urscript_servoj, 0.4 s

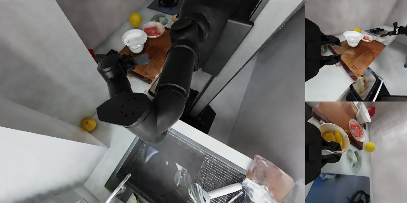R joints 13 -26 -50 -95 -3 35 83, 343 -524 266, 70 48 -53, 41 -88 -25, 8. L joints 107 73 86 -138 -9 -17 -25, 315 193 376, 36 -65 -67, -54 43 -72, 29. Camera -100 578 948, 25 -34 -91, -85 -52 -4
servoj([0.2320, -0.4610, -0.8753, -1.6646, -0.0449, 0.6076, 1.4508]) # right
rq_move(232) # right
servoj([1.8710, 1.2786, 1.5087, -2.4162, -0.1576, -0.3032, -0.4389]) # left
rq_move(175) # left

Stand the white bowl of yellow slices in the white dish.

servoj([0.2380, -0.4628, -0.8914, -1.7133, -0.0499, 0.6502, 1.4612]) # right
rq_move(255) # right
rq_move(172) # left
